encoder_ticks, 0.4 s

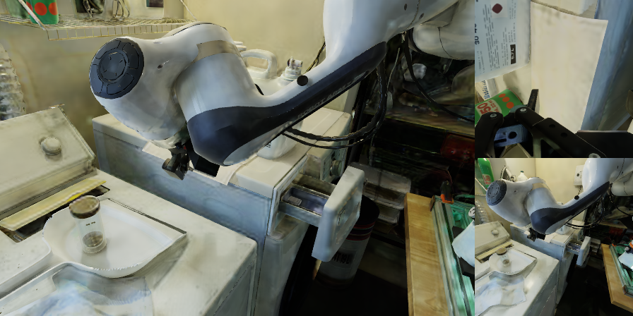R joints 31 44 7 -69 -50 88 43, 651 241 80, 18 -74 -65, 2 67 -75, 87. Camera 334 727 373, 36 -80 -47, -90 -44 5
2404,2548,2133,1267,1485,3046,2537,87

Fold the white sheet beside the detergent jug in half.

2455,2697,2093,1434,1411,3006,2543,88
